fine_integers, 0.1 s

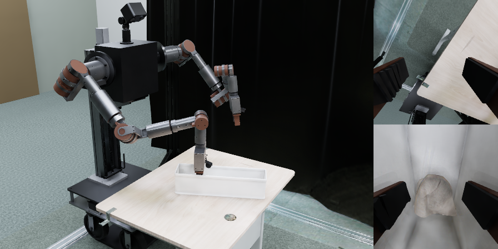R 528 -184 71, 0 0 -100, 48 -88 0, 68. L 468 285 184, 16 0 -99, 55 -83 9, 72. Camera 1332 -1479 874, -53 78 -34, 83 56 0
52820,-18431,7056,-30455,-7702,34,6839,46799,28506,18371,29541,8926,2318,7200

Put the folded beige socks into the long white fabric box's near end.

52898,-18466,11266,-30438,-7558,-117,6789,46789,28495,18370,29544,8923,2315,7200
